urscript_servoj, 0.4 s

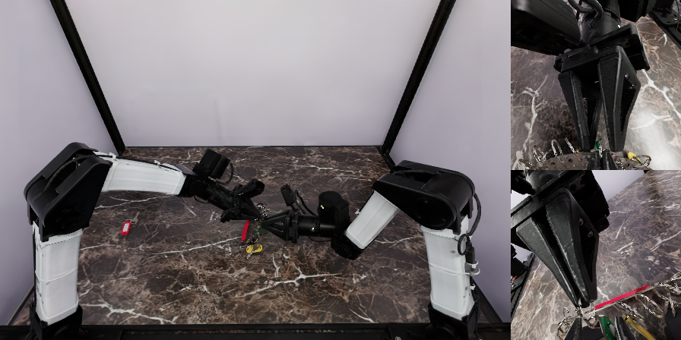R joints 42 119 38 70 -38 24, 278 -34 71, 20 97 -16, 82 -26 -51, 27. L joints -40 116 75 -11 48 42, 285 -4 93, -17 -84 -51, -98 18 2, 2. Camera -171 2 656, 76 0 -65, -1 -100 0
servoj([0.7400, 2.0763, 0.6552, 1.2204, -0.6714, 0.4136]) # right
rq_move(180) # right
servoj([-0.6996, 2.0169, 1.3171, -0.1902, 0.8391, 0.7307]) # left
rq_move(250) # left

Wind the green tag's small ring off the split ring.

servoj([0.7472, 2.0877, 0.6705, 1.2127, -0.6663, 0.4113]) # right
rq_move(183) # right
rq_move(255) # left
